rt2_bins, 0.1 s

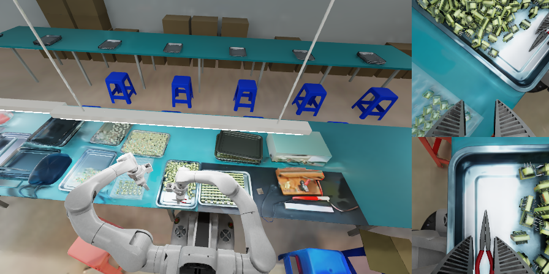R 411 187 18, 0 15 -99, 100 -2 0, 34. L 449 415 119, 5 -7 -100, -77 -64 1, 48. Camera -93 -12 1260, 68 3 -74, 7 -100 3

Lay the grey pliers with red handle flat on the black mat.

0 129 128 128 127 129 128 242 128 128 128 128 128 128 149
